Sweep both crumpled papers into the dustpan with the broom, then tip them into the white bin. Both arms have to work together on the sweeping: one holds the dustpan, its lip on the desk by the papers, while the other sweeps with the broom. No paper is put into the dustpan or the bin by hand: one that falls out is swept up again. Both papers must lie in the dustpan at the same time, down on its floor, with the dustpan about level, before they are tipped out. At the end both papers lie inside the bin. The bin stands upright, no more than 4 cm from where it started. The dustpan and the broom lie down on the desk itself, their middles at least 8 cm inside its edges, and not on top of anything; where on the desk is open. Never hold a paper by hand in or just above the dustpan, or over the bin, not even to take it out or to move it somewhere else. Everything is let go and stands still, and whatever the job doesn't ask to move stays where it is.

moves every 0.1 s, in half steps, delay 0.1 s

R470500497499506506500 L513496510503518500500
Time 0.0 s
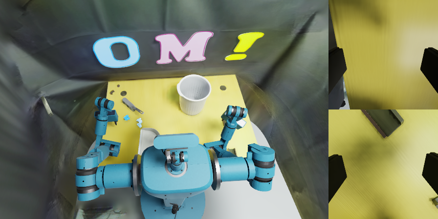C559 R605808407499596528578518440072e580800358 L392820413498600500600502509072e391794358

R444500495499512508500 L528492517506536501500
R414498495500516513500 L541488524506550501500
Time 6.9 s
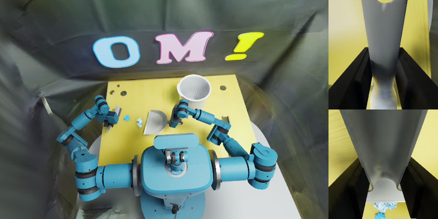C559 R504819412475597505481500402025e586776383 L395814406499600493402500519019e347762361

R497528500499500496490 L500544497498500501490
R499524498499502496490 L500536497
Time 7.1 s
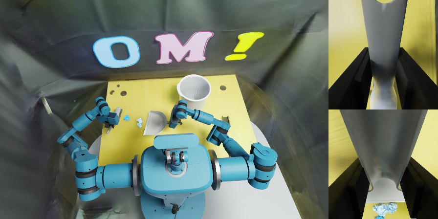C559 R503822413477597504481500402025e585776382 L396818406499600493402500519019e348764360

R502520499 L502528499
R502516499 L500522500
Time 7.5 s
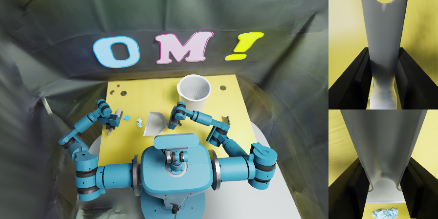C559 R503825412477597504481500402025e584777381 L396824406499600492402500519019e348766358

hold
hold
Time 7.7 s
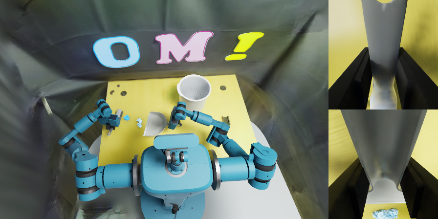C559 R503825412477597504481500402025e585777381 L396824406499600492402500519019e348767358

hold
L526500495
L553500490
L568500486
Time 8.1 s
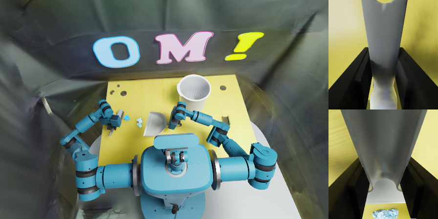C559 R503825412477597504481500402025e585777381 L399824405499600492402500518019e350768359

L575500486
L578502486
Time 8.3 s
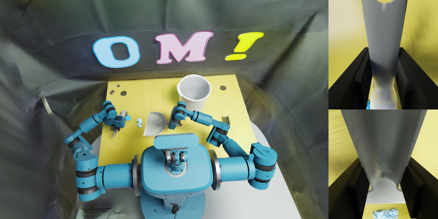C559 R503825412477597504481500402025e585777381 L407825403498600492402500518019e355770362

L576500485e569538521
L579500485e576542518
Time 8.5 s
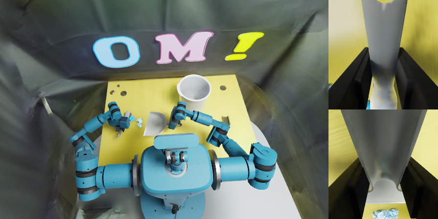C559 R503825412477597504481500402025e585777381 L415825402498600492402500518019e361773364

L581502484
Re505492506 L579500485
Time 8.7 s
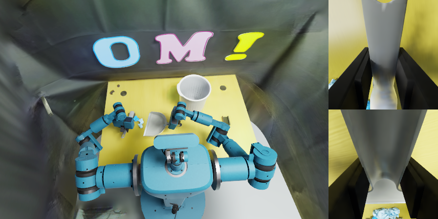C559 R503825412477597504481500402025e585777381 L423825401498600492402500518019e369777366

Re506492508 L576500485501502502490
L576500485e588534506
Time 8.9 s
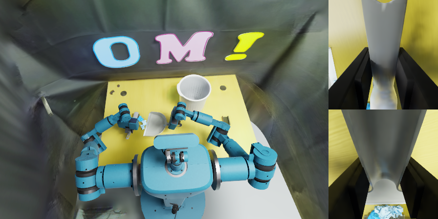C559 R503826412477597504481500402025e585777381 L432825399498600492402500519019e376779368

L576500485e593540500
L574500484
